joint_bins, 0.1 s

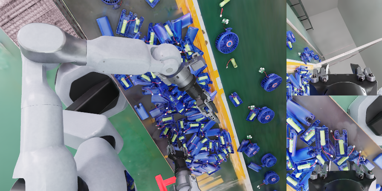R joints 55 26 -110 138 -65 44 -39, 284 -191 89, 15 11 -98, -70 72 -2, 43. L joints 38 -47 13 -94 -108 30 29, 474 -38 238, 28 -95 17, -36 6 93, 59. Camera 320 470 753, -8 -48 -87, 89 -43 16

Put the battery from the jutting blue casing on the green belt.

130 131 117 127 118 122 136 124 125 129 134 129 119 125 128 170
